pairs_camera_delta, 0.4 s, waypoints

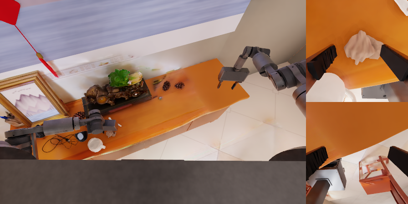R 535 -109 1073, -2 61 79, 100 7 -3, 96. L -315 212 1039, -1 51 86, 100 0 1, 71. Base. Camera 1036, 0 -51 -86

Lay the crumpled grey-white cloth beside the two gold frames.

R: position x=+0 y=+0 z=+0 rotation rx=-0.1 ry=+0.1 rz=+0.1 | L: position x=-1 y=+8 z=+13 rotation rx=+0.0 ry=-0.1 rz=-0.1 grip=-7 | base forward=+0 left=+0 turn_left=+0.0
